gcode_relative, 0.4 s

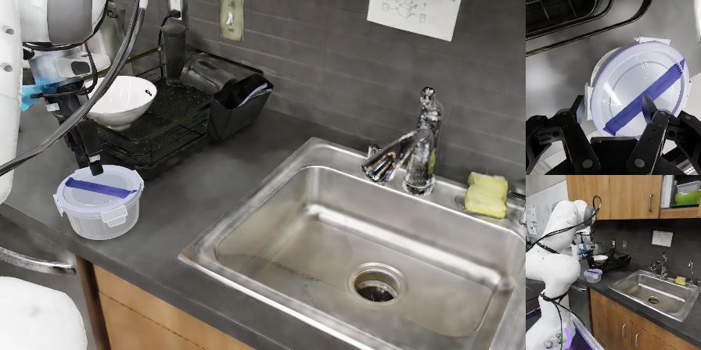R 459 397 210, -10 -33 -94, -29 -89 34, 69. Camera -92 -394 818, 67 48 -56, 59 -81 0

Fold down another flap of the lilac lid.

G91 G1 X-0.1 Y-1.2 Z-11.0 A0.0 B0.0 C0.0 S70.2
